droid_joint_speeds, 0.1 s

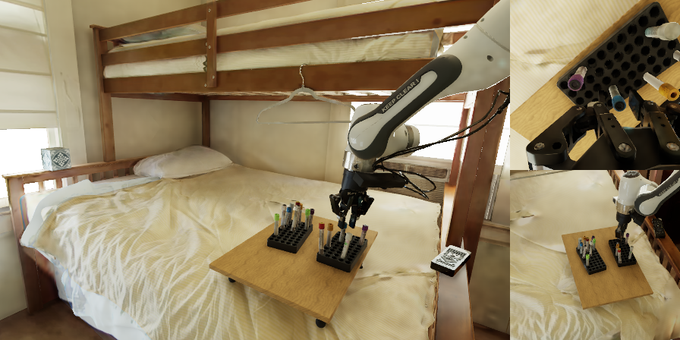R joints -25 8 10 -128 2 141 12, 540 -135 291, 7 4 -100, 47 88 7, 34. Camera 194 599 617, 69 -69 -22, -70 -71 3

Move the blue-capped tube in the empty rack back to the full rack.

[0.01, 0.00, -0.01, 0.00, 0.00, 0.00, 0.00, 0.61]
